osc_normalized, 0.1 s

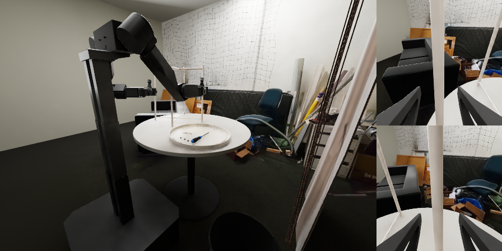R 704 -57 302, 86 51 -6, 52 -86 1, 51. L 457 343 284, 86 50 -8, 51 -86 0, 50. Camera -384 -854 409, 71 63 -31, 67 -75 0

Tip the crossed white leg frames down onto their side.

[0.023, 0.022, -0.001, 0.000, 0.000, 0.000, -0.03, 0.028, 0.019, 0.007, -0.001, -0.013, 0.006, -0.03]
